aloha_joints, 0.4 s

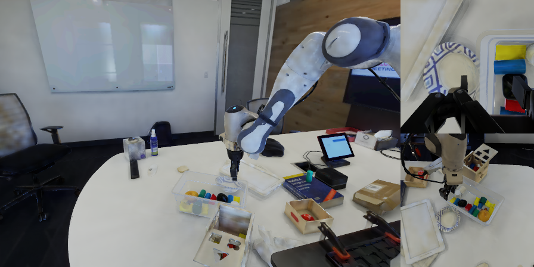R joints 16 41 3 -108 -33 151 -9, 609 186 154, 16 -19 -97, -80 56 -24, 58. Camera -149 614 669, 89 -29 -34, -30 -95 2
[0.278, 0.719, 0.053, -1.892, -0.578, 2.635, -0.157, 0.64]

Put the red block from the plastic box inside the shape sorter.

[0.318, 0.750, 0.064, -1.900, -0.535, 2.779, -0.024, 0.64]
